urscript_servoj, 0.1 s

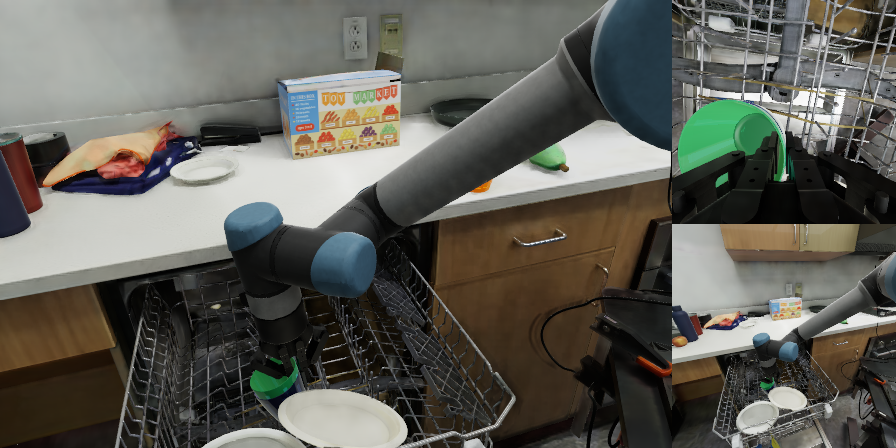R joints -186 -34 74 -125 -95 37, 743 32 -192, -9 -8 -99, -68 -72 12, 6. Camera 452 462 343, 39 -80 -46, -91 -41 -5
servoj([-3.2503, -0.5883, 1.2831, -2.1829, -1.6566, 0.6507])
rq_move(237)

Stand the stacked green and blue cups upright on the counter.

servoj([-3.2455, -0.6288, 1.2318, -2.0940, -1.6562, 0.6555])
rq_move(255)
